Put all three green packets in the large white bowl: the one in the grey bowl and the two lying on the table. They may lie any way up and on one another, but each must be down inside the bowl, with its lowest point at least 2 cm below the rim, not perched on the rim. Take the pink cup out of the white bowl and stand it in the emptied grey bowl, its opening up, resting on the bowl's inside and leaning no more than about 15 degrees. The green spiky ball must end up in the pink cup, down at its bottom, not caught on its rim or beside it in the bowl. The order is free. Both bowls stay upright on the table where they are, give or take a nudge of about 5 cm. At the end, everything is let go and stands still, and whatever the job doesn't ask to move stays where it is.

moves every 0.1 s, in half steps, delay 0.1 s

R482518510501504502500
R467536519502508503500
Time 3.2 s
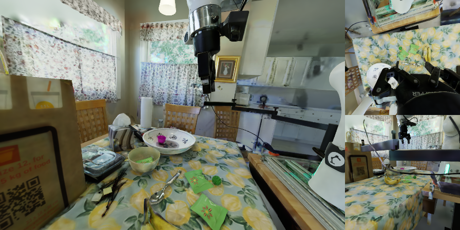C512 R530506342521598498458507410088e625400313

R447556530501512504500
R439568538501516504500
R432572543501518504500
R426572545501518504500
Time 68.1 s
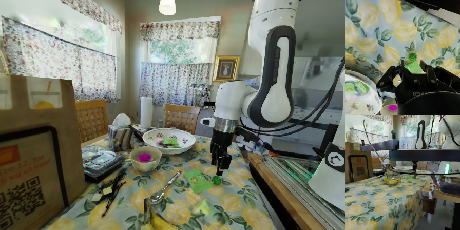C512 R551581355499600501501501400060e586414338

R513500481
R513498481
R513498481
R513498481
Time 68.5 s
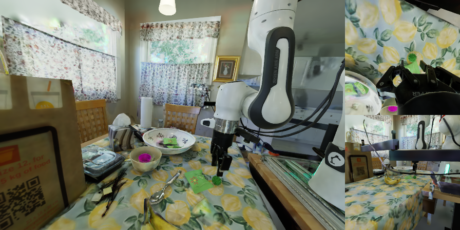C512 R551581354499600501501501400060e585414338

R511498485
R508496490
R504496495
R502496499
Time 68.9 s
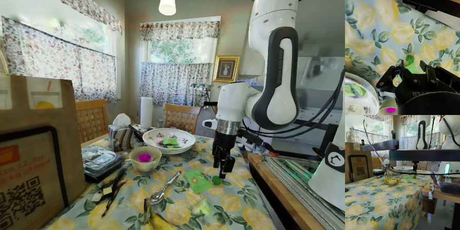C512 R553582352500600500502500400060e585414338

R498494501
R498494501
R498494501
R500496500
hold
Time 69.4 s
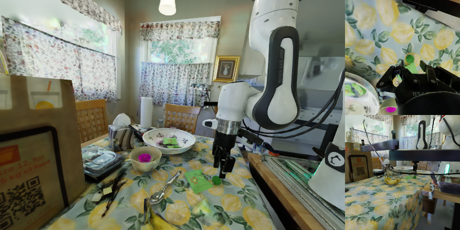C512 R552581352499600500502500400060e585414337

hold
hold
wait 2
R497514500
R494528499
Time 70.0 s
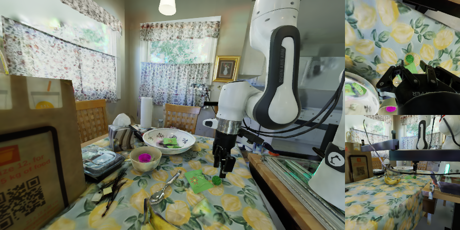C512 R553581352499600500502500400060e585414337

R494538499
R492548499
R491544501
R491546504
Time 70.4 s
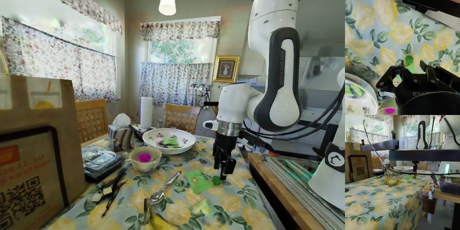C512 R553583351499600501502501400060e583415337

R490544507
R490542507
R490540507
R490540507
